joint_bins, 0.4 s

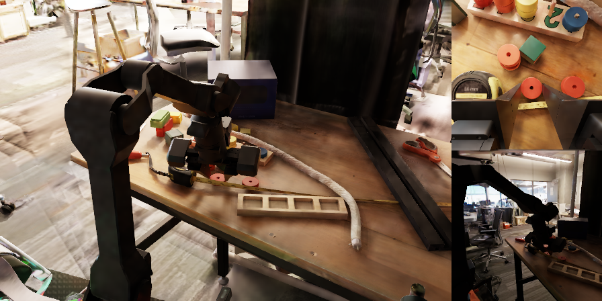R joints 3 94 64 -35 -5 -10, 377 33 17, 40 10 -91, 24 -97 0, 34. Camera -299 -334 519, 77 40 -50, 46 -89 0

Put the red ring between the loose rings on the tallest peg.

128 127 132 123 128 128 76
